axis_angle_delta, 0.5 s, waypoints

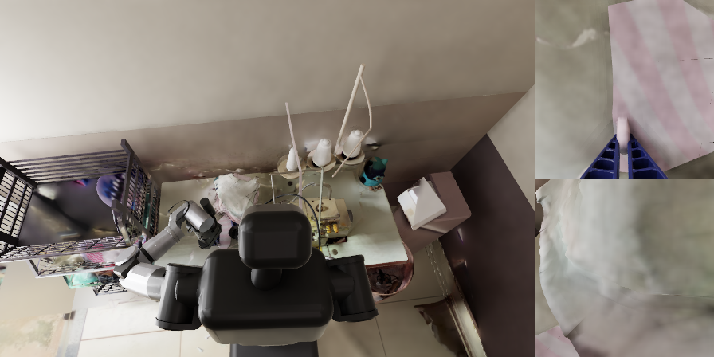R 381 151 19, 77 53 -36, 34 -82 -47, 0. L 275 220 15, -4 -7 -100, 85 -53 0, 8. Camera -144 -13 1303, 50 -1 -87, -4 -100 -2

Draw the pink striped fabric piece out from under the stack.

right position: 0.0 0.0 0.0; rotation: 0.52 0.18 0.83 0.3
left position: -1.1 0.7 0.0; rotation: 0.11 -0.19 0.98 0.6; gripper: 0.0
